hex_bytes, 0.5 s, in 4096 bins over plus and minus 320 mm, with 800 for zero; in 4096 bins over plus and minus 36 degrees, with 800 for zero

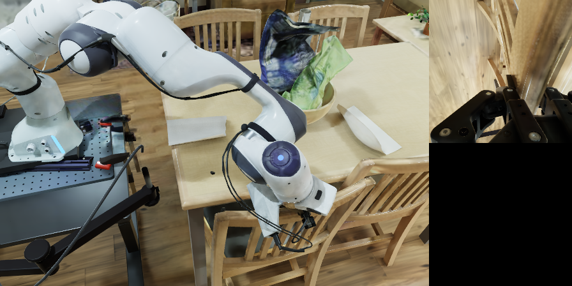R 240 754 498, 35 90 27, -24 -19 95, 25. Camera 835, 0 71 71, 100 0 0

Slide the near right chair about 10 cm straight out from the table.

7D775E7C583880D7FEFF4
